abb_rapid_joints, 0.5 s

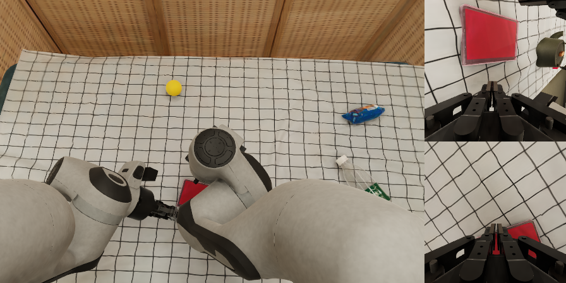R joints 22 16 8 -139 -12 163 30, 454 17 76, 14 6 -99, -56 -82 -13, 4. L joints -10 11 2 -152 -69 133 21, 341 89 54, -14 -66 -74, -15 -72 67, 1. Camera 231 -1 870, 37 1 -93, 3 -100 0
T_ROB_R: MoveAbsJ [21.8,15.8,7.8,-139.2,-11.5,163.4,29.6], vmax, fine, tool0;
T_ROB_R: g_MoveTo 3.8;
T_ROB_L: MoveAbsJ [-10.0,10.9,2.2,-152.1,-69.1,133.4,21.4], vmax, fine, tool0;
T_ROB_L: g_MoveTo 1.3;

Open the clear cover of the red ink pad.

T_ROB_R: MoveAbsJ [21.5,24.0,5.8,-136.3,-23.3,171.7,16.8], vmax, fine, tool0;
T_ROB_R: g_MoveTo 0.0;
T_ROB_L: MoveAbsJ [-11.4,16.9,0.1,-149.3,-74.0,135.4,24.8], vmax, fine, tool0;
T_ROB_L: g_MoveTo 0.1;
